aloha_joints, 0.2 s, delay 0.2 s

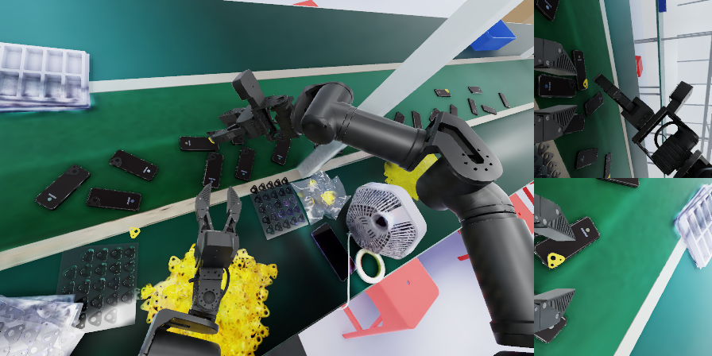R joints -90 -28 109 -62 -94 31 6, 676 -91 61, 45 39 -80, 64 -76 0, 67. L joints 6 17 -29 -130 13 37 11, 470 -14 120, 87 -41 -28, -43 -90 0, 42. Camera 297 162 691, 26 -46 -85, -38 -86 34
[0.097, 0.298, -0.498, -2.266, 0.228, 0.649, 0.198, 0.39, -1.569, -0.482, 1.906, -1.087, -1.643, 0.538, 0.108, 0.62]

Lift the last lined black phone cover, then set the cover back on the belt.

[0.075, 0.316, -0.511, -2.256, 0.251, 0.646, 0.217, 0.39, -1.584, -0.473, 1.938, -1.079, -1.558, 0.495, 0.249, 0.62]
